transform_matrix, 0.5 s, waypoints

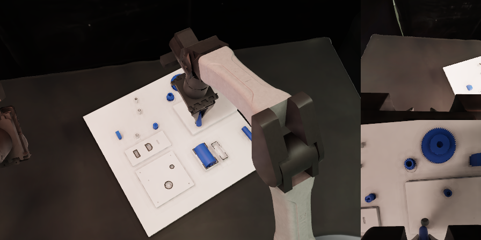R 397 -151 65, 19 5 -98, 25 -97 0, 13. L 339 246 220, 75 1 -66, 0 -100 -1, 26. Camera -4 -3 809, 47 -12 -87, -25 -97 0
right matrix: 0.950 0.249 0.190 0.397 0.243 -0.969 0.053 -0.151 0.197 -0.004 -0.980 0.065; gripper: 0.013
left matrix: 0.661 -0.003 0.751 0.339 -0.011 -1.000 0.006 0.246 0.751 -0.012 -0.660 0.220; gripper: 0.026

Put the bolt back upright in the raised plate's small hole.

right matrix: 0.951 0.235 0.203 0.405 0.229 -0.972 0.052 -0.152 0.210 -0.003 -0.978 0.066; gripper: 0.000
left matrix: 0.659 -0.004 0.752 0.339 -0.012 -1.000 0.006 0.246 0.752 -0.013 -0.659 0.220
